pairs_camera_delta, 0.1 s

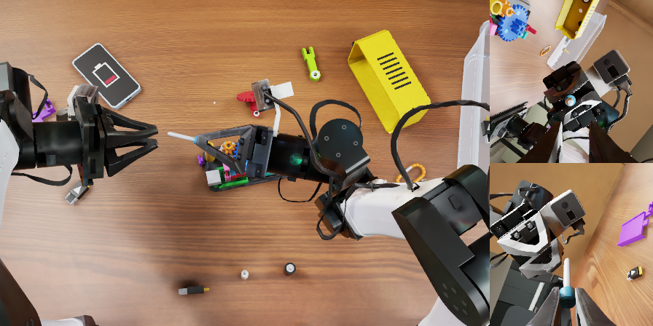R -55 -30 761, -98 -18 0, 2 -11 99, 10. L -130 -34 740, 91 -9 40, 19 -78 -59, 16. Camera 906, 1 -31 -95

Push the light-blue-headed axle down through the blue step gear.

R: position x=-1 y=-2 z=+0 rotation rx=+0.1 ry=+0.3 rz=+0.2 grip=-10 | L: position x=+0 y=+0 z=+0 grip=-1
